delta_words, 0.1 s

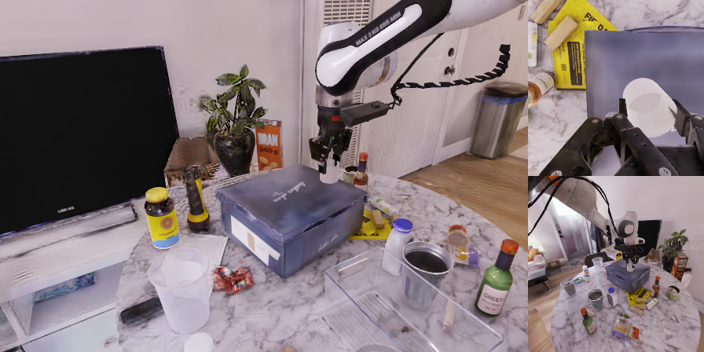R 162 370 780, 0 100 0, -78 0 -63, 50. Camera 577, -1 45 89, 100 3 0

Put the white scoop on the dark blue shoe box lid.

R right 1 down 27 near 1 tipaway 0 close 41
